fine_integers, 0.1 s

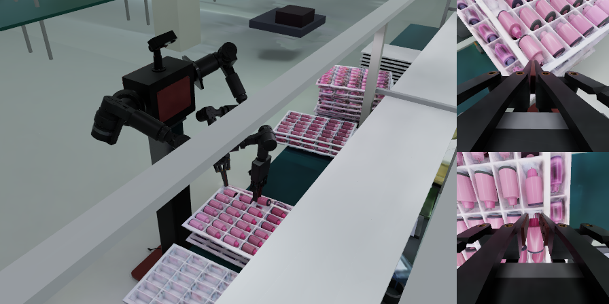R 532 -76 237, -7 1 -100, 8 100 1, 20. L 341 -45 209, 51 -37 -78, -59 -81 0, 0. Camera 1195 -1307 1435, -46 69 -56, 83 55 0
53161,-7621,23662,-1204,-30648,-139,2021,34130,-4520,20853,26501,-8639,9292,0

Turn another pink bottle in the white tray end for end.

52946,-7631,22159,-1278,-30631,-68,1497,34097,-4377,20686,26606,-8687,9094,0
